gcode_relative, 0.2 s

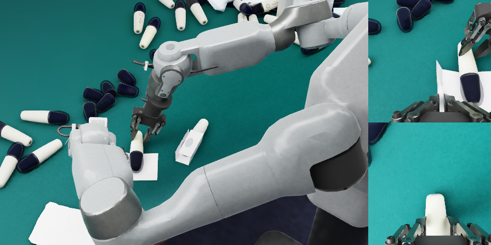R 582 25 23, 28 21 -94, -76 -55 -35, 30. L 566 144 67, 34 -48 -81, -81 -59 1, 9. Camera -189 830 1262, 42 -55 -73, -80 -60 0

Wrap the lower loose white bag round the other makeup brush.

T1 G91 G1 X0.1 Y0.2 Z-0.1 A0.0 B0.0 C0.1 S0.0
T2 G91 G1 X-11.8 Y-8.7 Z7.4 A0.0 B-0.1 C-0.1 S0.0
